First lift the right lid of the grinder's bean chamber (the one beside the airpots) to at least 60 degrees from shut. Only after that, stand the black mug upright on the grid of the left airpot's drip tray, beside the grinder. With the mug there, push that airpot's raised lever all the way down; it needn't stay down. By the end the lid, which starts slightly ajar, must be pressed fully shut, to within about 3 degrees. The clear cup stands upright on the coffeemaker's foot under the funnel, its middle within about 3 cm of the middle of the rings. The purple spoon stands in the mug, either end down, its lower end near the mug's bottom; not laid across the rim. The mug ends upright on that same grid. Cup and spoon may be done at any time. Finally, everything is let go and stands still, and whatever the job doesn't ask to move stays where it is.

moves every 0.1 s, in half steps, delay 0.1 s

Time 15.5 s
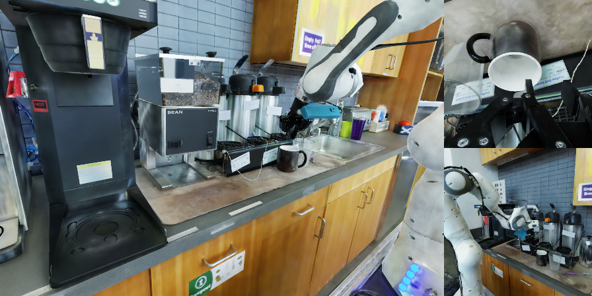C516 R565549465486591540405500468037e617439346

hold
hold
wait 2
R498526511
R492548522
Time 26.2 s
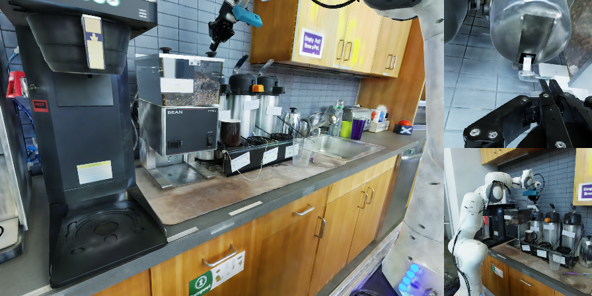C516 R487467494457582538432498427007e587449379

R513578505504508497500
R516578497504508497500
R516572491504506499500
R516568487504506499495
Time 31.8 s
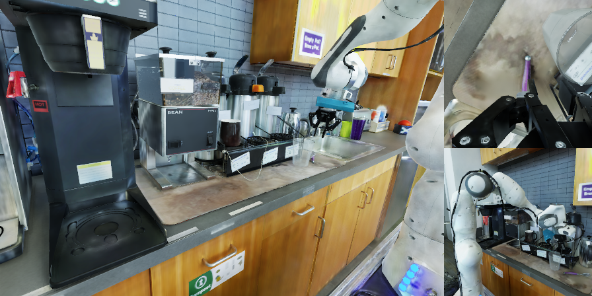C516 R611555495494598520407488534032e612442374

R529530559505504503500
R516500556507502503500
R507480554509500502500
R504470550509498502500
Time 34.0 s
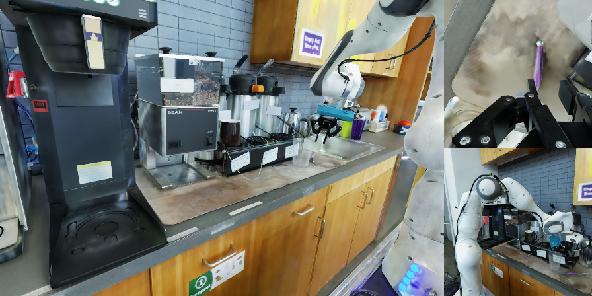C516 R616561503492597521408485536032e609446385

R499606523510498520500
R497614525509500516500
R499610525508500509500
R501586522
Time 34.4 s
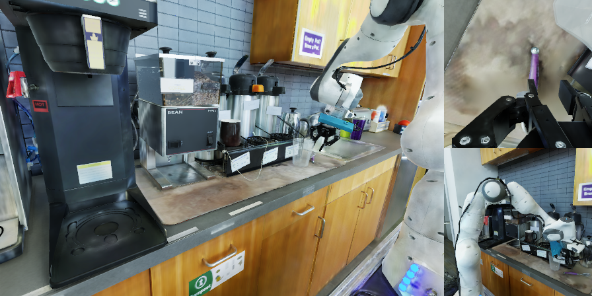C516 R614572505481595524410473535032e608449391

R497562525
R499544527
R503534524
R508526521
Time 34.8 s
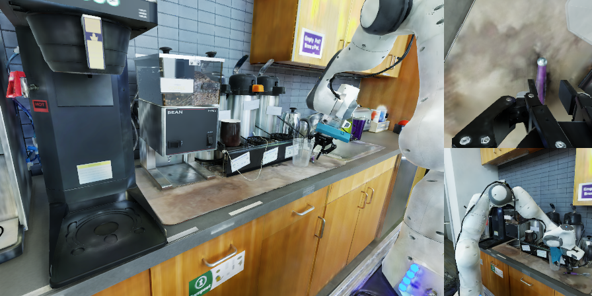C516 R612581506480595524410472535032e607453396

R509522516
R511520514504502497494
R511518514504502497494
R511518514504502497493
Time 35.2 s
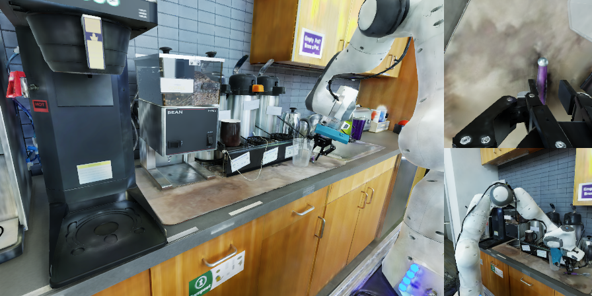C516 R612582507480595524410472535028e607454398

R509518513
R509518513504500497495
R509518513
R511516512504502497477
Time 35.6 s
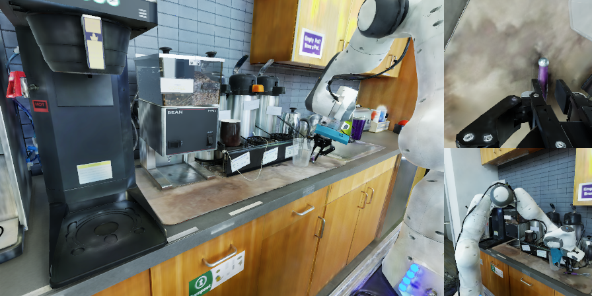C516 R612583507480595524410472535022e607454398

R511516512504502497480
R511514512504502497482
R508516509504502497490
R505518503
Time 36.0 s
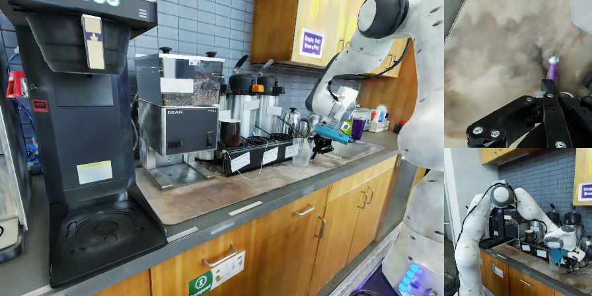C516 R613582508480595526411472535000e607455398

R502516500
R502496498
R501476496
R501452496
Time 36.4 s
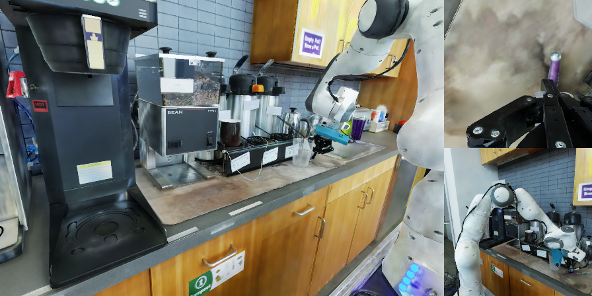C516 R613583509480594527411472535000e608455399

R501426496
R501428494
R497438486
R496454482
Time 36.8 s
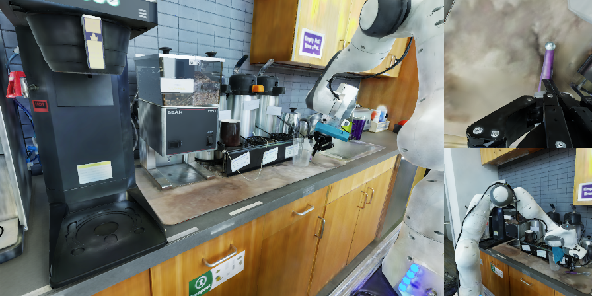C516 R614578511481594528410472534000e608454398

R498468478
R499474478494500499500
R499474478494500499500
R498474480
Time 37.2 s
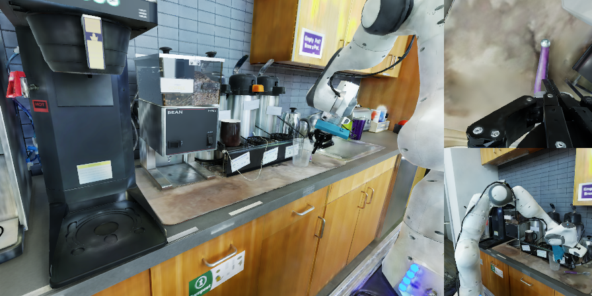C516 R613576511481594527410472534000e608453396

R499480484
R500490488
R500498492
R501504496
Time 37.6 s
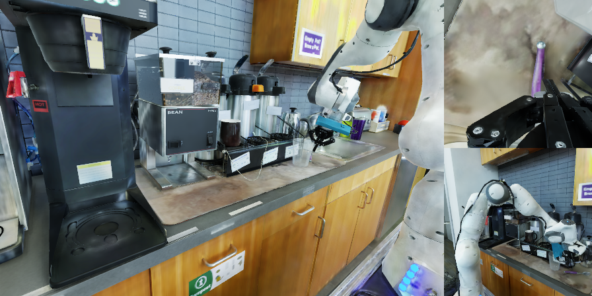C516 R613573509481595526410472534000e608451394

R500506500
R500504502
R501502504
R501500506
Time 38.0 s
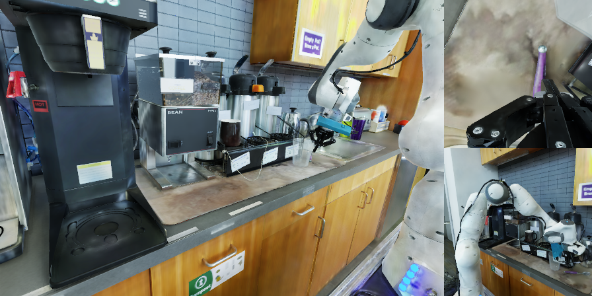C516 R613573508481595526410473535000e608451393

R501500506
R501500506
R501500506
R501500506
R501500506
R501500506502500500533
R501500506502500500533
R498512509502502500530
R496524509500504500521
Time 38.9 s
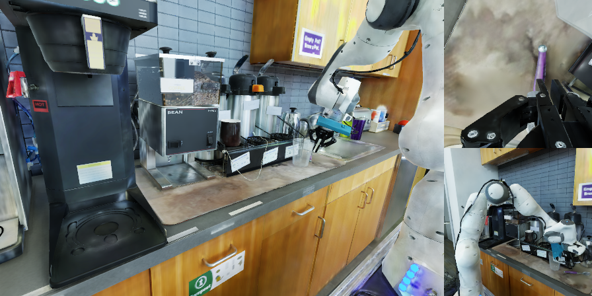C516 R613573508481595526410473535017e608451393

R492534512500506500511
R488542513500508500500
R487544515500508500500
R485542517500506502500
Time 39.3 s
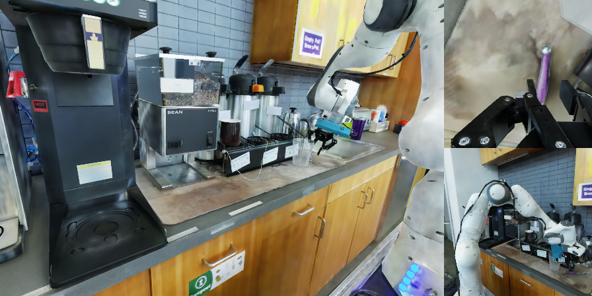C516 R613576508483595526410474536034e607452395

R486538519
R488534519
R489532518
R489530518
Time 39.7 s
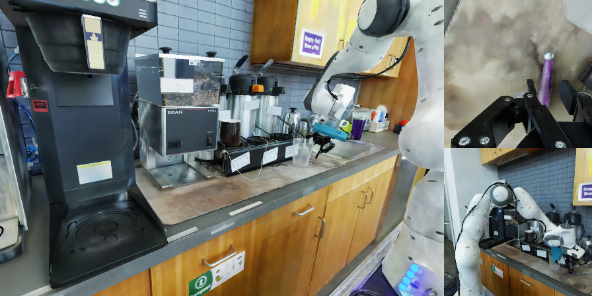C516 R612581509484595525411475537034e606454398

R491524516
R495516513
R497512513
R496508511
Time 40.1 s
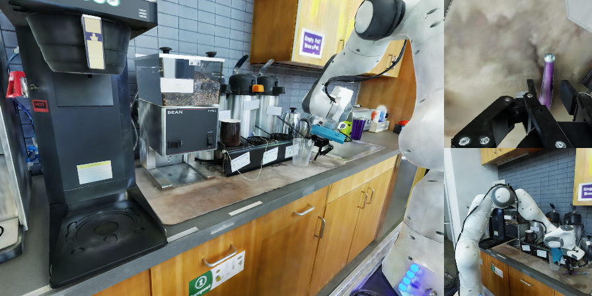C516 R612583510484595525411475537034e606455399

R496508511
R496508509
R498508509
R499506506
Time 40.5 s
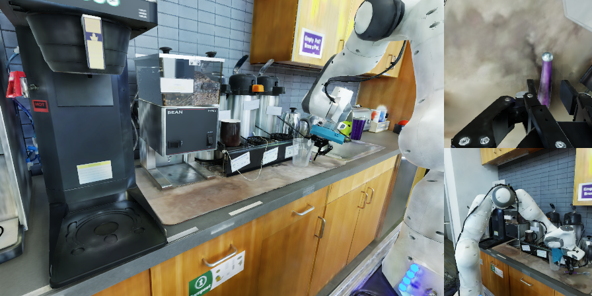C516 R611583510483595526411474538034e606456400

R501504504
hold
hold
hold
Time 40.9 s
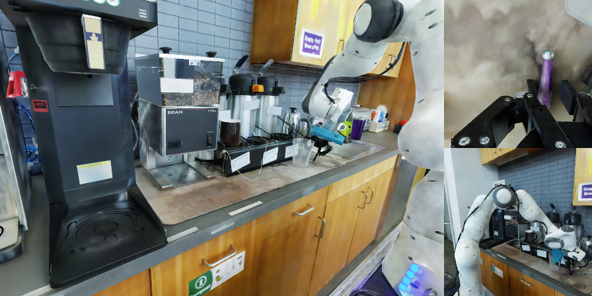C516 R611584511482595527412473538034e606456401

hold
R500502498500500498494
R500504498500500498494
R500506498500500498490
R499508496500500500495
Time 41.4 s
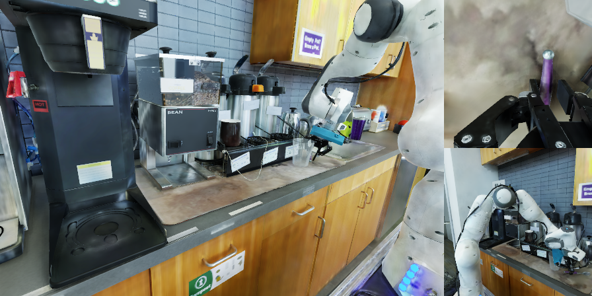C516 R611584511482595527411473538027e606456401

R499508496500500500492
R499508496
R499508496498500500478
R499506496498500500482
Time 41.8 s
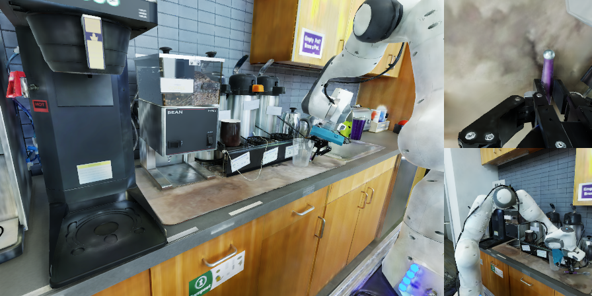C516 R611584512482595527411473538017e606457401

R499506496498500500485
R499506496498500500486
R499506496498500500486
R499506496498500500486
R500496492
R500484490
R499470486
R498454482
R499436476
R498418472
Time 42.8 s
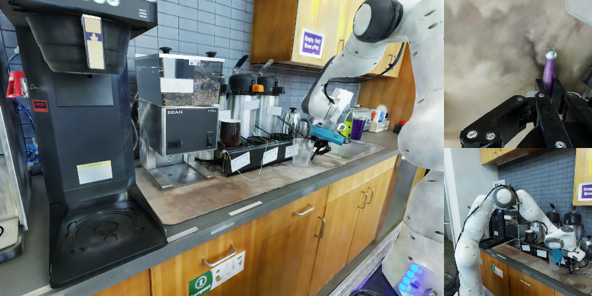C516 R611584512482595527411473537014e606456400

R500426469
R500440469
R500460469
R501472473
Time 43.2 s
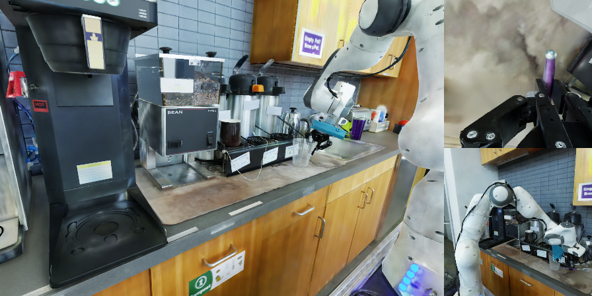C516 R611577511481594528411472537014e607453397

R501476475
R501476477
R500476482
R501480485
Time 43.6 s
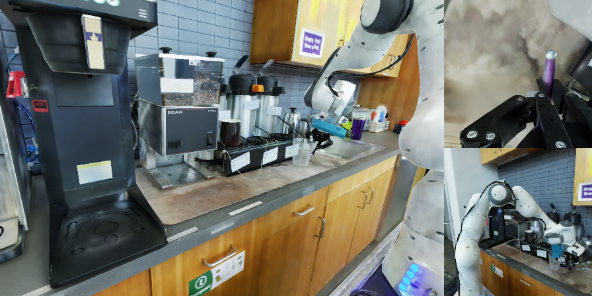C516 R611576510482595526411473537014e607452395

R500488492
R501496496
hold
R501506504
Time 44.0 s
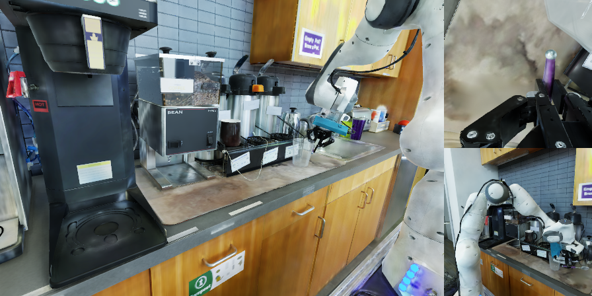C516 R611573508482595526412473538014e607451393

R501506504
R501504506
R501504506
R501504506
R501504506
R501504506
R501504506
R510482500498502502490
R519460494495504507490
R532420479487510515490
R543384463480514522490
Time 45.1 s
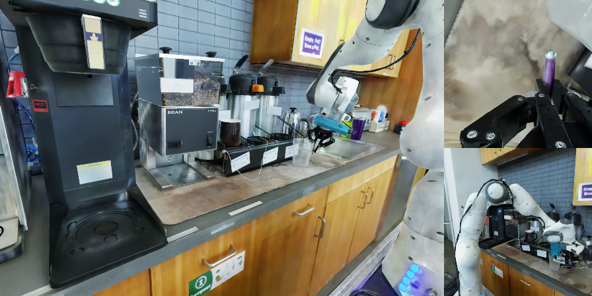C516 R612572507481595525412473539014e608450392

R516362448477516529490
R483354438476518533490
R422364430475518536490
R377374427472518534490
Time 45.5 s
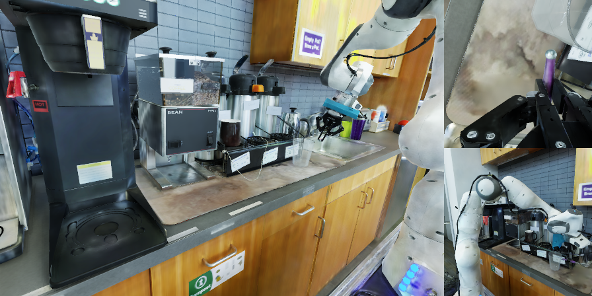C516 R614556501470594516420467550014e612446384

R346388427470518535490
R329394431470520535490
R323396434469522539490
R322396437468524543490
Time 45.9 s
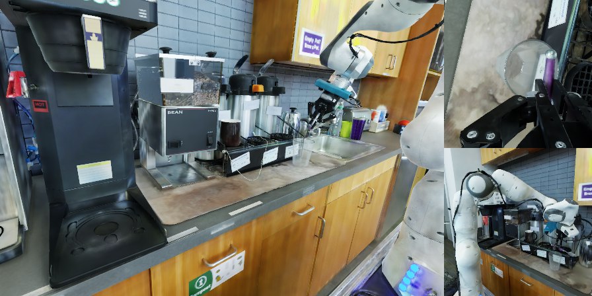C516 R594540491457590505431463562014e613442375

R324392438465526546490
R327388442463526548490
R327384444461526551490
R327382444461528551490
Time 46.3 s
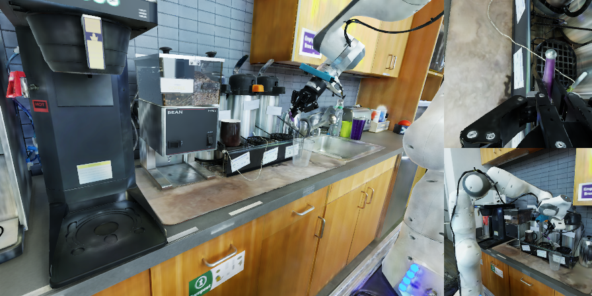C516 R569527482439579496447463576014e613441370

R327384444463526548490
R327384444463526546490
R326390438464524544490
R327396435466524544490
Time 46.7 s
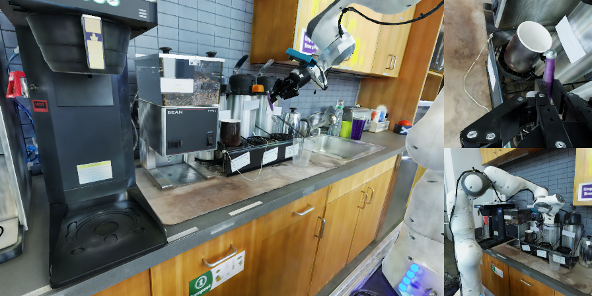C516 R543512475423563491464469588014e612440367

R329408435469524539490
R330418439471524537490
R352444447476522531490
R376464454477520527490
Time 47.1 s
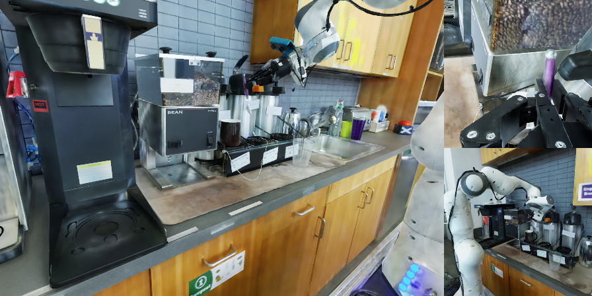C516 R517499467412546489477478595014e611440363

R423500473484518520490
R461524488487514517490
R488548500492512512490
R500562508496510509490
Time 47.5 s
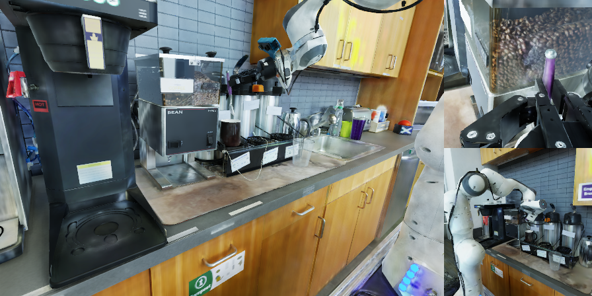C516 R504500461408538490483485597014e609440363

R501568514499508506490
R501568516501506506490
R502562518503506505490
R504560518503506505490
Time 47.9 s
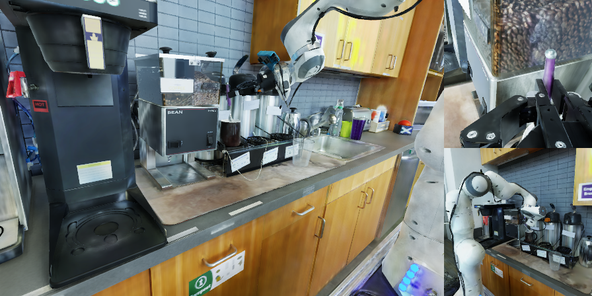C516 R504510461408537490485487598014e607440366

R504554518503506505490
R504552518503506505490
R504546518504506507490
R504544518504506507490
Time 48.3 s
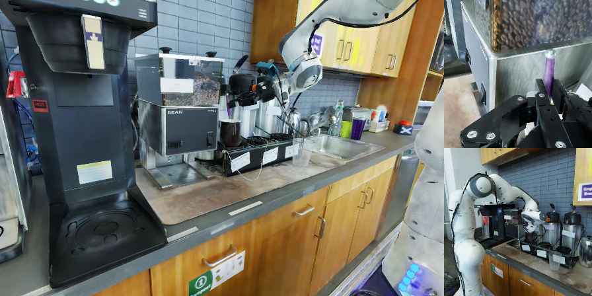C516 R504520462408537490484487598014e605441369

R503528516504506507490
R503512514503506505490
R500498512503506505490
R500490510504506507490
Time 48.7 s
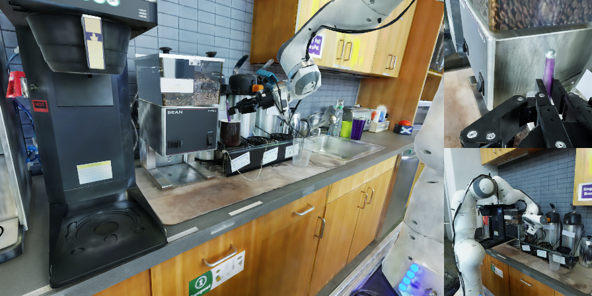C516 R505525462408537491485487598014e603442372

R500490510504506507490
R500490510503506505490
R502494508503504504490
R503498504
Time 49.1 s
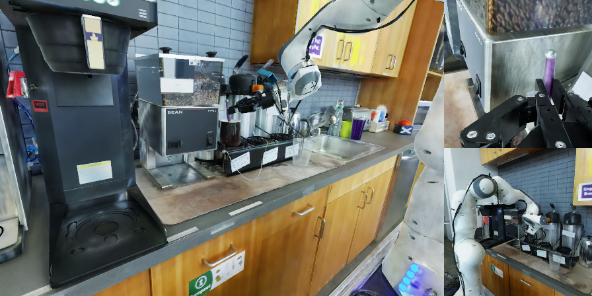C516 R505524463407535492486486598014e603442372

hold
hold
hold
hold
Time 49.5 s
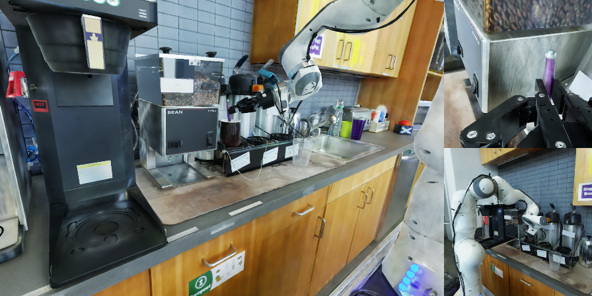C516 R505524464406534493487485598014e603442372

R499498496
R500496498
R500496498
R502496498
hold
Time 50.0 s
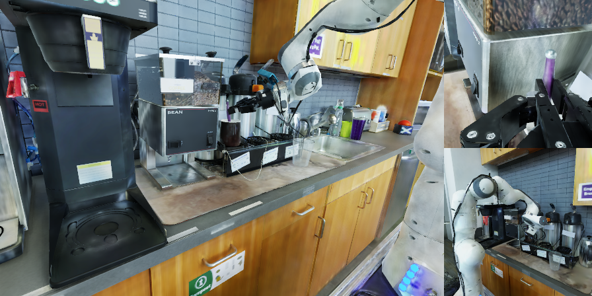C516 R505524464406535493487485598014e603442372

hold
hold
hold
hold
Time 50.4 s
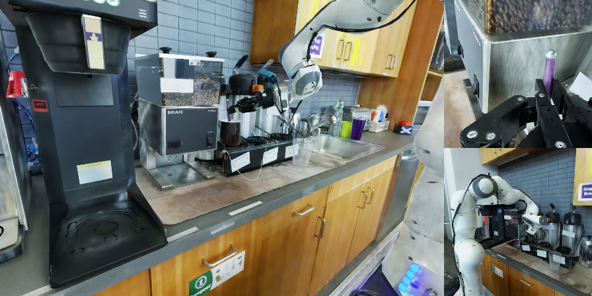C516 R505524464406535493487485598014e604442372

hold
R500500500498500500514
R500500500498500500513
R500500500498500500513
R500500500500500500505
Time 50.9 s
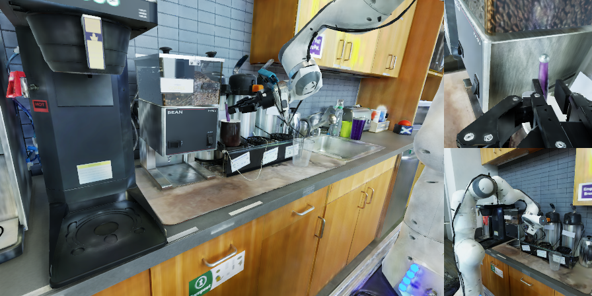C516 R505524464406535493487485598024e604442372

R519494502
R540486504
R575476505504500499500
R603466503508498498500
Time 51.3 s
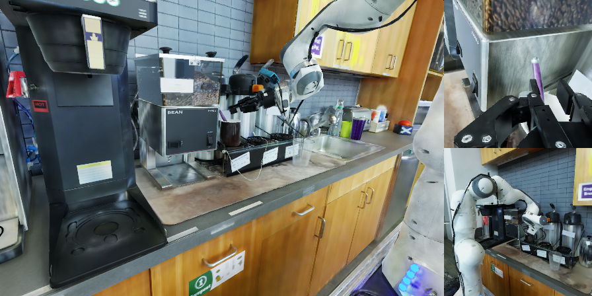C516 R507523465406535495489484598027e605442371

R642482508536492488500
R670500514563488481500
R681524516590482471500
R680540520607478462500
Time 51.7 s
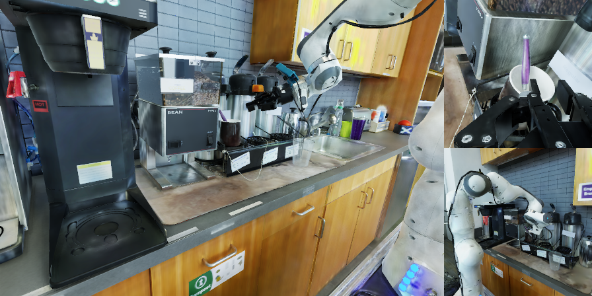C516 R527521469408540501487467593027e610440365

R667548519613470452506
R655546517615466446506
R644544517612458438508
R641542520609456435500
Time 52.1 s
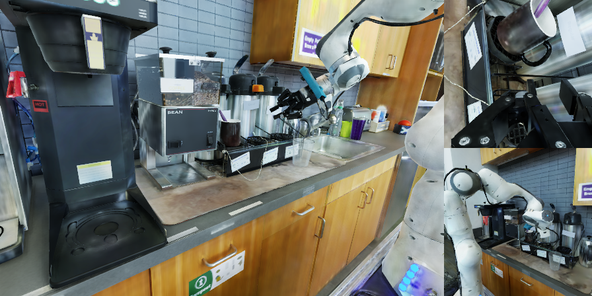C516 R552528475419555519465428561034e616439357

R639542522604450428500
R642544524598448423500
R650548526593442418500
R657548527588440412500
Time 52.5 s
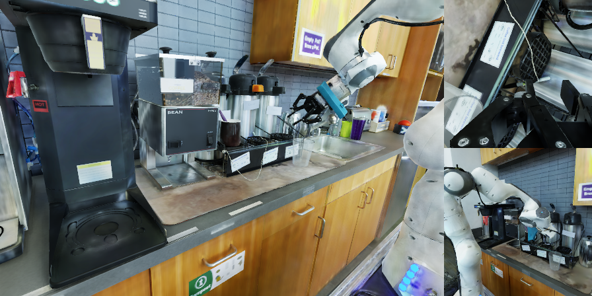C516 R573534479436568536431429510036e619439351

R662552532576440413500
R660554535566444415500
R624556538547454431500
R590558541534462446500
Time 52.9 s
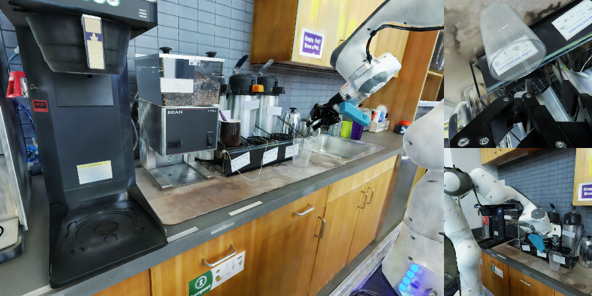C516 R596541484455574550411466469036e620439351

R548548535519474463500
R521532530510484478500
R504516528505490487500
R499506527505492493500
